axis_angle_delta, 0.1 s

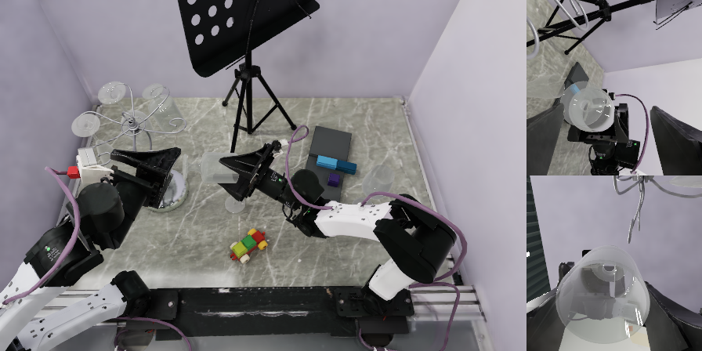R 235 74 315, 46 85 26, 0 29 -96, 67. L 199 179 383, 96 -22 -14, 5 -36 93, 89. Camera -180 5 966, 52 -3 -85, -2 -100 2

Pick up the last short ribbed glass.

right position: 0.1 -0.7 1.1; rotation: 0.93 0.34 0.15 3.7; gripper: 4.9
left rotation: 0.78 -0.01 0.62 0.1; gripper: 9.0
